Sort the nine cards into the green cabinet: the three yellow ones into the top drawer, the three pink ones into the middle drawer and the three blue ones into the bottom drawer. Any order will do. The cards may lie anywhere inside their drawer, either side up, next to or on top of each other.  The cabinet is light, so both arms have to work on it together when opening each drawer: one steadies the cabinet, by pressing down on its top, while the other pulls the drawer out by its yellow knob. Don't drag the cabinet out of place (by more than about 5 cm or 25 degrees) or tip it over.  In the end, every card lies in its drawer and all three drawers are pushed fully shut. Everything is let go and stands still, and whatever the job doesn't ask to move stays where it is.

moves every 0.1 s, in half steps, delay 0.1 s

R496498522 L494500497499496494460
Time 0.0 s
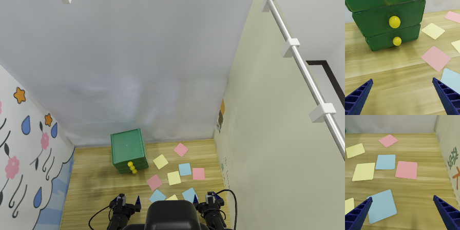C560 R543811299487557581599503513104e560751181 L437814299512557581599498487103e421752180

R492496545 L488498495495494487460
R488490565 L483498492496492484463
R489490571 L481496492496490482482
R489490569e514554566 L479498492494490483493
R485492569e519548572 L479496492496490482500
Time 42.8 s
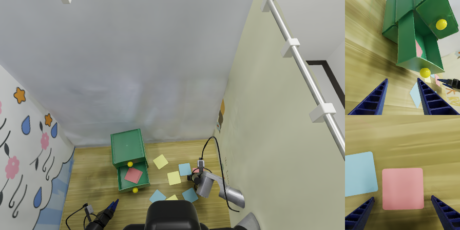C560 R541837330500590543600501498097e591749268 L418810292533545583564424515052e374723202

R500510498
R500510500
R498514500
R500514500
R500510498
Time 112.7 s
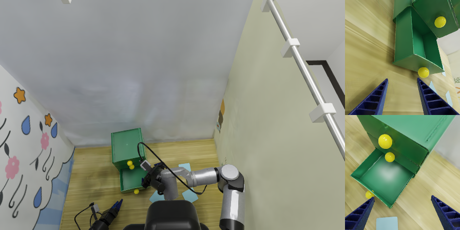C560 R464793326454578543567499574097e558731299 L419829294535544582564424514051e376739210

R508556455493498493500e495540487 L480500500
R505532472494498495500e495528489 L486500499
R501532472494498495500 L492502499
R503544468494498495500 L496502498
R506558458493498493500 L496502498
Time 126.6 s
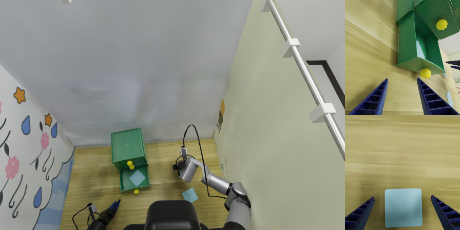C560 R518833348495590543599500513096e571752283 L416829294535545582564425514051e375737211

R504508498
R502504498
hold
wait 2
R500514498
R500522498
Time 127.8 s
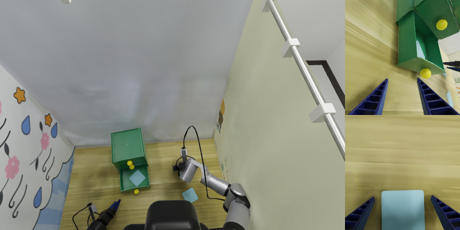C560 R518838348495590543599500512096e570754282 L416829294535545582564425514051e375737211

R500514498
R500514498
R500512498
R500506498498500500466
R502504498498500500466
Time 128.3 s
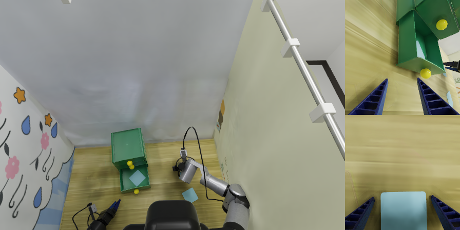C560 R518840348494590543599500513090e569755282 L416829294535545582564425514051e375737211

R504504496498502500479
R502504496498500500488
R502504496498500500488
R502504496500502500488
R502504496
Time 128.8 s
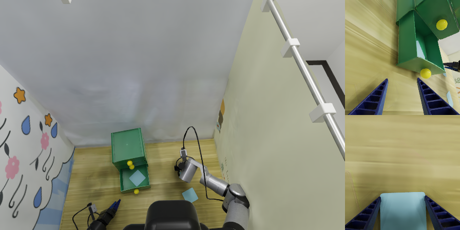C560 R518840349494590542599500513075e568755282 L416829294535545582564425514051e375737211

R502506496
R500504496
R500504496
R500484496498500500506
R500462496
R484444500506496501500
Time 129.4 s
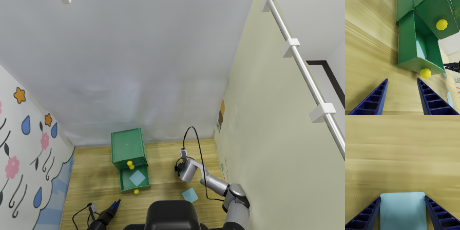C560 R519839347495591541599500512075e569754282 L416829294535545582564425514051e375737211

R464442497510492501500
R447450487512486503500
R443456485516484504500
R442460480516484504500
R459476484508490503500
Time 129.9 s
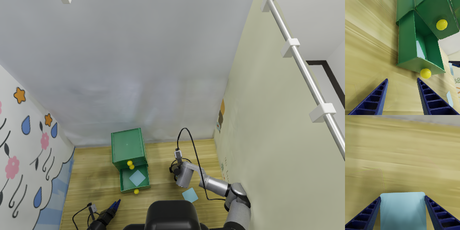C560 R508826345489586549598500522075e570753282 L416829294535545582564425514051e375737211

R455478484508490503500e489514493
R445472483514486503500e487518491
R432468475513484507500
R456478482510490505500
R453480483510488505500
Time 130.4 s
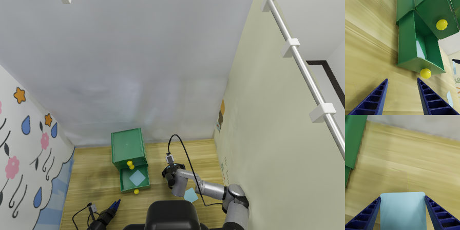C560 R495820340481581556594500533075e568756281 L416829294535545582564425514051e375737211

R444476481512486505500
R432470477513484507500
R455480486510490505500
R455480488510490505500
R441474486513486507500
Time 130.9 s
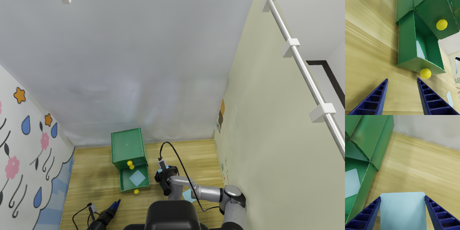C560 R483815336472574561590500543075e564758281 L416829294535545582564425514051e375737211

R431470481513484509500e477518490
R433474484515484509500e477520488
R431476485515484511500
R443482487511486507500
R443484491511488507500
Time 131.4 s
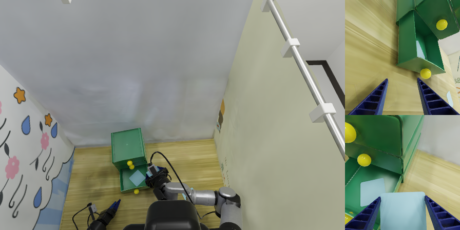C560 R466809332457563564583500555075e559761279 L416829294535545582564425514051e375737211

R432482494515486509500
R448488495511488509500
R450492497509490509500
R436492498513488511500
R454494496509490507500
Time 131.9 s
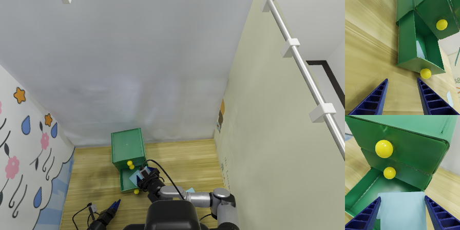C560 R451805331445552565577500564075e553763278 L416829294535545582564425514051e375737211

R464508499507492507500
R450512501509490509500
R462536496505494507500
R484546502
R496554502
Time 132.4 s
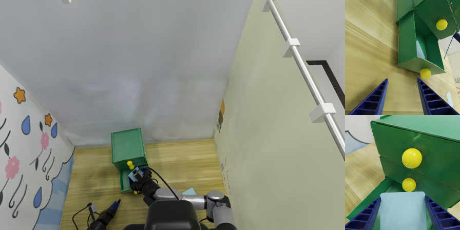C560 R440809330437544564571500570075e547766276 L416829294535545582564425514051e375737211

R496546502
R498530500
R498524500
R496524502
R500524500
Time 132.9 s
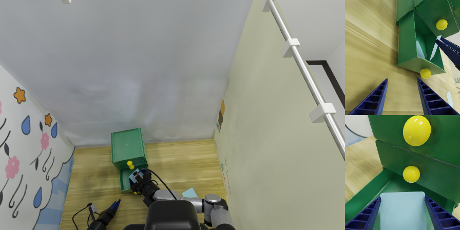C560 R439819331437544564572500570075e544768272 L416829294535545582564425514051e375737211

R500520500
R498516500
R498514500e495496506
R498512502e497494510
R498508504
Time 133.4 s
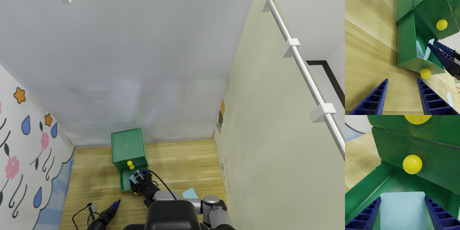C560 R439824331437544564572501569075e543769271 L416829294535545582564425514051e375737211

R498506502
R496508500
R498508500
R500504500500498500514
R500500500500498500511
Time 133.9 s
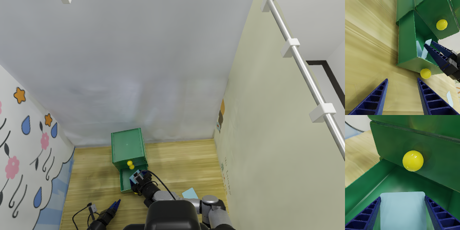C560 R438826331437544564572500570077e542769271 L416829294535545582564425514051e375737211

R500498502500500500505
R500496502
R500496502
R498496502
hold
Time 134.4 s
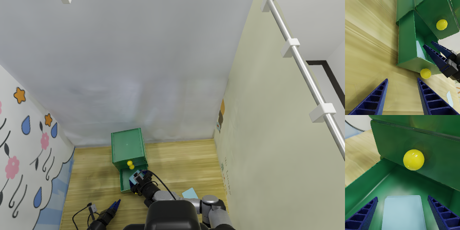C560 R438826331437544564571500570085e542768272 L416829294535545582564425514051e375737211

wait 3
R502474500
R504448498
R504428496
R505418494
R509434495500502500500
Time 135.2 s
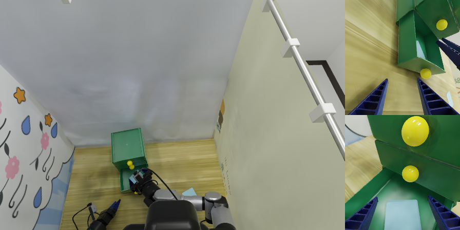C560 R440815330437545564572500570085e545766275 L416829294535545582564425514051e375737211

R513456493500506500500
R533482489496518496500
R548494486493526493500
R552504479488530495512
R556506477488534495512
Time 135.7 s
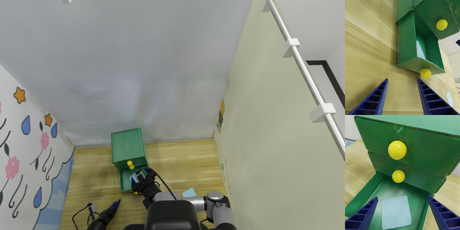C560 R448808329450549571581499558088e547766275 L416829294535545582564425514051e375737211

R559512475486536495507
R558512477486536497500
R560514480486536497500
R560516478486534497500
R560516478486534499500e488510481
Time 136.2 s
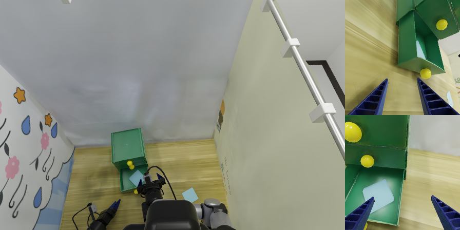C560 R465810324477559578596500528097e543771267 L416829294535545582564425514051e375737211

R560518478486536499500e488508483
R558518477486536499500
R560520478486536499500
R562520480486536501500
R562520480486536501500
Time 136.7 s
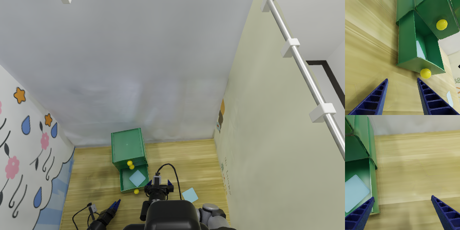C560 R481814319503568573600500495097e540773262 L416829294535545582564425514051e375737211

R562520478486536503500
R560520478486536503500
R560520478487536505500e487518445
R536516483492522503500
R511510491496506502500
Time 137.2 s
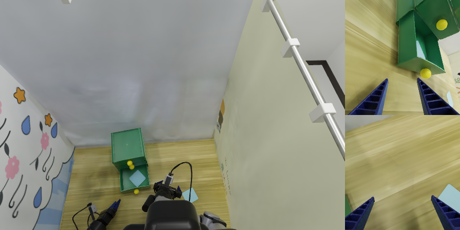C560 R496818314523575562594501465097e539776254 L416829294535545582564425514051e375737211

hold
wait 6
R500500498498492500500
R500500498498484500500
R498500500498474502500
R496502498496466502500
